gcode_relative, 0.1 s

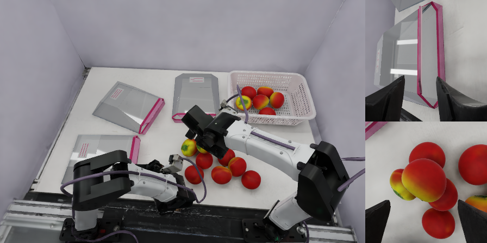R 270 -90 131, 56 -12 -82, -51 -83 -23, 91. L 195 147 75, 87 41 -27, -2 -53 -85, 41. Camera -129 -27 838, 57 3 -82, 1 -100 -3

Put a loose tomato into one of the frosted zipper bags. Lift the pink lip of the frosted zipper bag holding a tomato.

T1 G91 G1 X3.9 Y-0.7 Z-9.9
T2 G91 G1 X4.5 Y5.8 Z-4.1 A0.1 B0.0 C-0.2 S34.4
